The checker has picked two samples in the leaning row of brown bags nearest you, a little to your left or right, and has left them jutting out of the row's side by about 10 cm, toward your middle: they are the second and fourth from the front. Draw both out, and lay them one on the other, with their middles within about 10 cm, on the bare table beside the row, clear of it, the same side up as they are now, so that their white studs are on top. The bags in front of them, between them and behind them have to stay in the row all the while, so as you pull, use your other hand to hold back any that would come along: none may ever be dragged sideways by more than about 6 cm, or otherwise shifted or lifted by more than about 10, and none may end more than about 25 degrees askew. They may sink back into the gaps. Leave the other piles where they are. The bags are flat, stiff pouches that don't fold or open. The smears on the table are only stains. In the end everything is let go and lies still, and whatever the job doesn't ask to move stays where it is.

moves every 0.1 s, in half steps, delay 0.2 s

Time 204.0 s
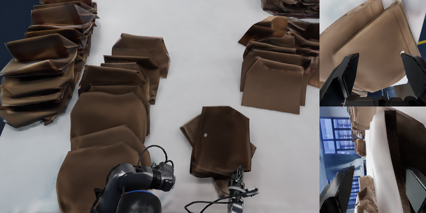C561 R596736296531510594495599491056e547723231 L492722283464593501472490404065e478656272

R492500468
R495488475500498498500
R494478477501494496500
R494474477499492494500
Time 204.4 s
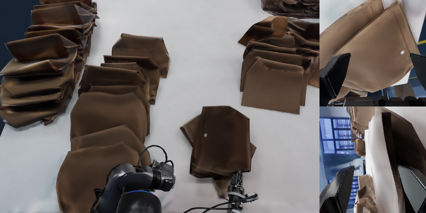C561 R595736291531511594496599490056e544724229 L492722283464593501472490404081e478656272

R496470479499490494500e504498499
R496472481499492494500e505498505
R498478479499494494500
R499482484497494493526
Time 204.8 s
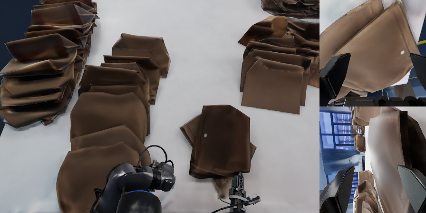C561 R593732288526510596499599489056e545724227 L492722283464593501472490404081e478656272

R500480490499494496526
R501478492501496496515
R501480492501496496500e506498511
R501482492e506498513
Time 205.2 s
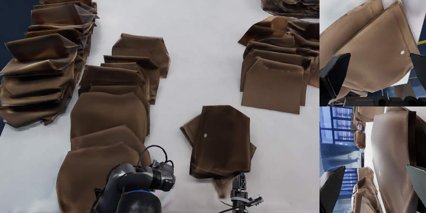C561 R593728287523510597503599489080e546723228 L492722283464593501472490404081e478656272

R501486492498498498500
R501492492496498497500
R501486496
R501486496500496498500
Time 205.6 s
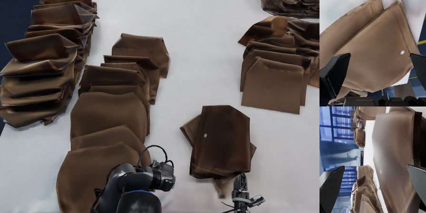C561 R593726286521511597505599488081e547723229 L492722283464593501472490404081e478656272

R501488494
R501488494500496498500
R501492494
R501492494
